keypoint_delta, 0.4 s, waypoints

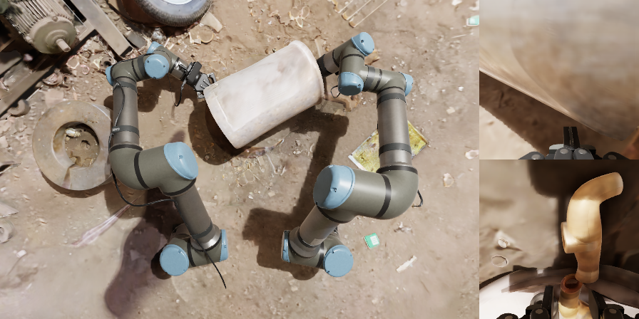R 201 1092 241, -52 83 -22, 39 0 -92, 36. L -128 1091 191, 79 38 -49, -47 -13 -87, 0. Camera 1110, -4 100 -8, 100 4 0

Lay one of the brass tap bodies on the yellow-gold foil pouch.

R499500500500500500500499500 L500500500498499496502500504
